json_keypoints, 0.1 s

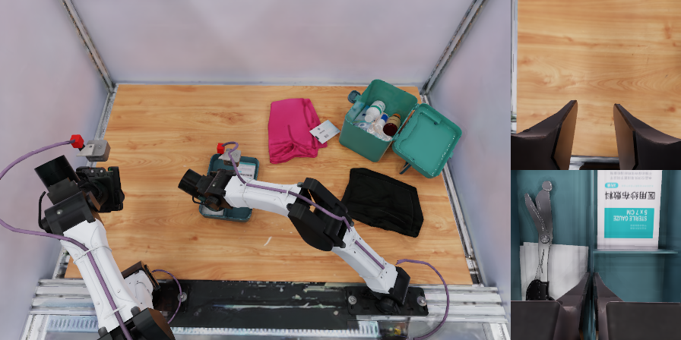R 300 117 24, 67 -9 -74, -12 -99 1, 2. L 202 380 207, 71 3 -70, 3 -100 -1, 37. Camera -170 18 979, 50 2 -87, 2 -100 -1
{"right": {"points": [219.3, 127.7, 112.3, 301.0, 128.1, 23.7, 298.3, 106.4, 23.8]}, "left": {"points": [117.3, 376.1, 291.6, 203.4, 351.4, 206.9, 201.5, 408.0, 207.4]}}

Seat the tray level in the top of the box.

{"right": {"points": [219.5, 126.0, 133.8, 301.1, 126.4, 45.3, 298.6, 106.6, 45.1]}, "left": {"points": [117.4, 376.1, 291.6, 203.5, 351.1, 206.9, 201.5, 408.4, 207.3]}}
